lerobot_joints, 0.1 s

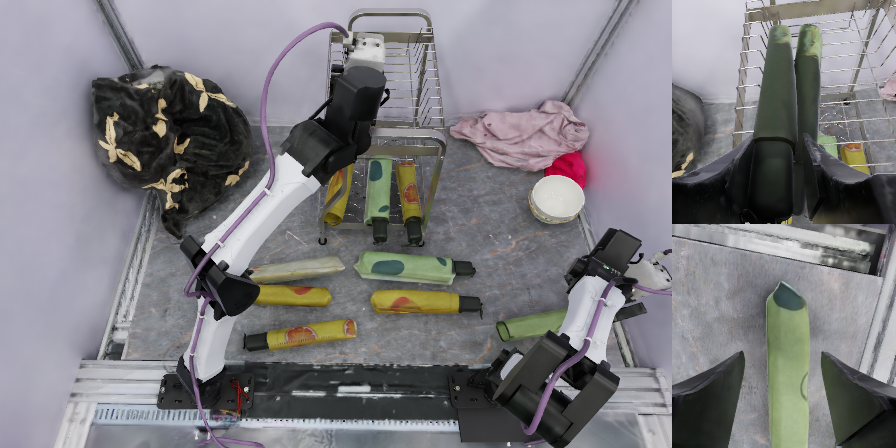R joints -41 63 40 -36 24 33, 154 -508 98, 10 -62 -78, -99 -16 1, 63. L joints -46 120 141 -37 -43 -5, 459 -8 403, 98 -4 -21, -6 -99 -10, 35. Camera -158 12 962, 51 2 -86, 0 -100 -2
{"right_j1.pos": -41.4, "right_j2.pos": 62.9, "right_j3.pos": 39.6, "right_j4.pos": -36.0, "right_j5.pos": 23.8, "right_j6.pos": 33.1, "right_grip.pos": 71, "left_j1.pos": -46.2, "left_j2.pos": 120.4, "left_j3.pos": 141.3, "left_j4.pos": -37.1, "left_j5.pos": -42.9, "left_j6.pos": -5.1, "left_grip.pos": 40}

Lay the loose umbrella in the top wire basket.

{"right_j1.pos": -41.4, "right_j2.pos": 62.9, "right_j3.pos": 39.6, "right_j4.pos": -36.0, "right_j5.pos": 23.8, "right_j6.pos": 33.1, "right_grip.pos": 71, "left_j1.pos": -46.1, "left_j2.pos": 121.1, "left_j3.pos": 142.2, "left_j4.pos": -37.6, "left_j5.pos": -43.2, "left_j6.pos": -5.2, "left_grip.pos": 37}
